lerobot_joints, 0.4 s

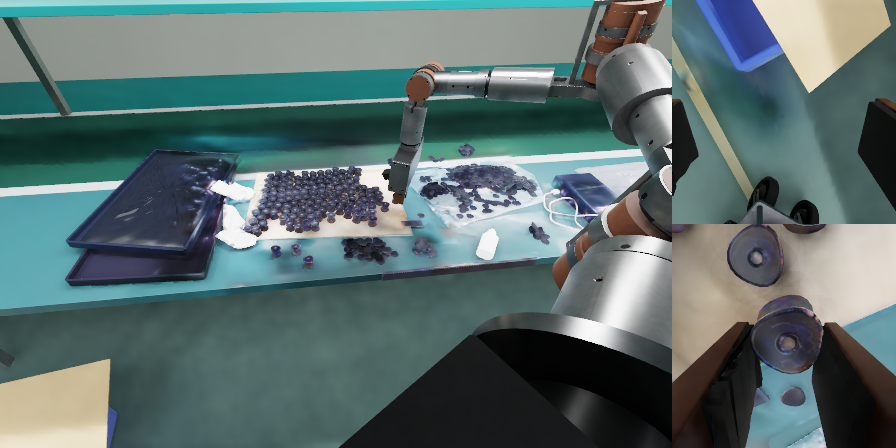R joints 9 22 -17 -80 96 82 -7, 584 -581 54, 0 -1 -100, 52 -86 1, 21. L joints -113 -107 73 -119 24 121 -25, 563 459 -35, 24 2 -97, 64 -76 15, 72. Torso joints 348. Base. Head -35 43. Camera 138 -45 582, 59 -43 -68, -58 -81 0
{"right_j1.pos": 9.4, "right_j2.pos": 22.2, "right_j3.pos": -17.3, "right_j4.pos": -80.2, "right_j5.pos": 96.3, "right_j6.pos": 81.7, "right_j7.pos": -7.5, "right_grip.pos": 30, "left_j1.pos": -113.2, "left_j2.pos": -106.7, "left_j3.pos": 72.9, "left_j4.pos": -119.5, "left_j5.pos": 24.3, "left_j6.pos": 120.9, "left_j7.pos": -24.9, "left_grip.pos": 100, "t1.pos": 348.1, "forward.pos": 0.0, "left.pos": 0.0, "turn_left.pos": 0.0, "pan.pos": -35.4, "tilt.pos": 43.0}

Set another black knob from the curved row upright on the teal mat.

{"right_j1.pos": 9.3, "right_j2.pos": 29.0, "right_j3.pos": -17.1, "right_j4.pos": -80.6, "right_j5.pos": 97.3, "right_j6.pos": 81.0, "right_j7.pos": 1.8, "right_grip.pos": 15, "left_j1.pos": -113.2, "left_j2.pos": -106.7, "left_j3.pos": 72.9, "left_j4.pos": -119.4, "left_j5.pos": 24.3, "left_j6.pos": 120.9, "left_j7.pos": -24.9, "left_grip.pos": 100, "t1.pos": 348.1, "forward.pos": 0.0, "left.pos": 0.0, "turn_left.pos": -0.1, "pan.pos": -35.3, "tilt.pos": 42.9}
